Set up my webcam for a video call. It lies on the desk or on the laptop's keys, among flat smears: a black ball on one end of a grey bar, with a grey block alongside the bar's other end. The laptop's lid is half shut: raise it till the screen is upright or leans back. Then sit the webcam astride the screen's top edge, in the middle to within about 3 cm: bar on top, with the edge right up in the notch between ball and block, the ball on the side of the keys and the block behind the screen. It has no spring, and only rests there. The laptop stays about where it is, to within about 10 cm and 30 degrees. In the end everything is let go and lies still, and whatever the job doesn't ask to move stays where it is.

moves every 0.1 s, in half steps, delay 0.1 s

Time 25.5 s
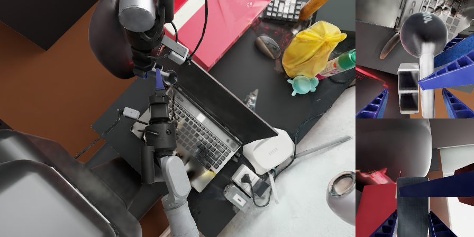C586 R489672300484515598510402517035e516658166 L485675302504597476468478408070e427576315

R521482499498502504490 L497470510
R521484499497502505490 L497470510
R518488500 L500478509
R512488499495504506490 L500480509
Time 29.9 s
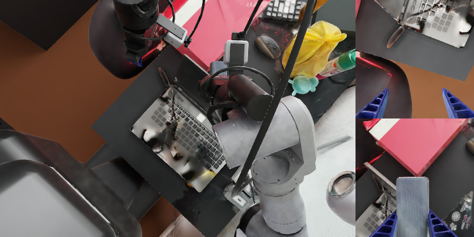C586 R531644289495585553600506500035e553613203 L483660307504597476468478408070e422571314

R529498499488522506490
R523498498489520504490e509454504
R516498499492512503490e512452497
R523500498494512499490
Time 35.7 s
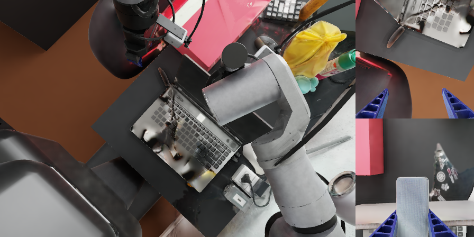C586 R544656284521594526576501434035e552588209 L483660307504597476468478408070e422571314

hold
hold
hold
hold
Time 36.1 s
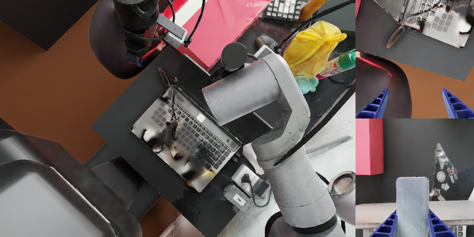C586 R544656284521594526576501435035e552588209 L483660307504597476468478408070e422571314

R500502500500500500527
R500500500500500500527
R500500500500500500523
R500500500500500500505
hold
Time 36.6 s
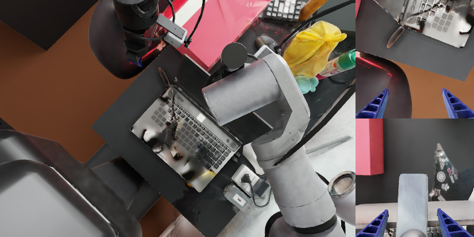C586 R544656284521594526576501435061e552588209 L483660307504597476468478408070e422571314

hold
hold
R496476494
R492452489
R486412487
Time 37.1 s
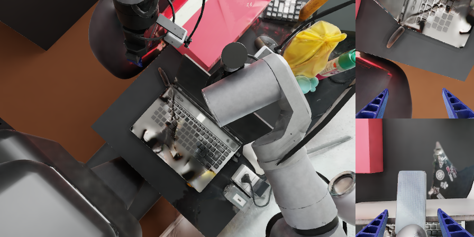C586 R543654283521594525576500435061e552587208 L483660307504597476468478408070e422571314

R481388480
R489424490
R497476501
hold
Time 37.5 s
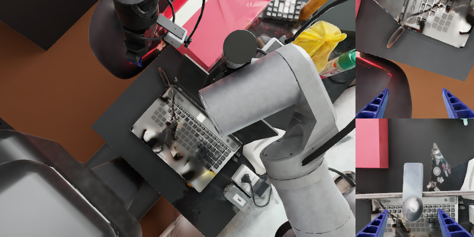C586 R541638281521594526576501435061e552579207 L483660307504597476468478408070e422571314

hold
hold
hold
hold
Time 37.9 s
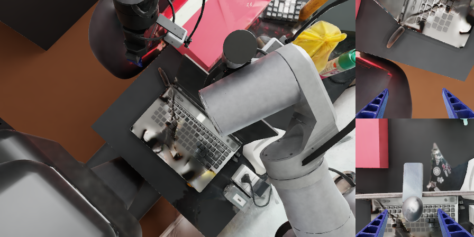C586 R541638281521594526576501435061e552579207 L483660307504597476468478408070e422571314

hold
hold
hold
hold
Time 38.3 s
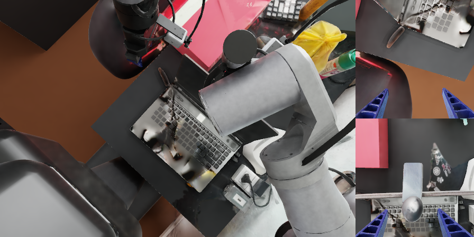C586 R541638280521594526576501435061e552579207 L483660307504597476468478408070e422571314

hold
hold
hold
hold
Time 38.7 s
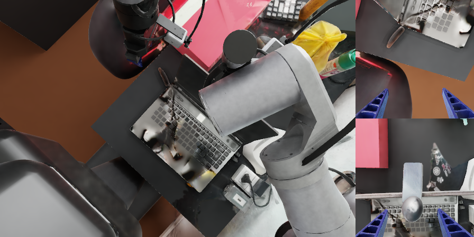C586 R541638280521594526576501435061e552579207 L483660307504597476468478408070e422571314

done
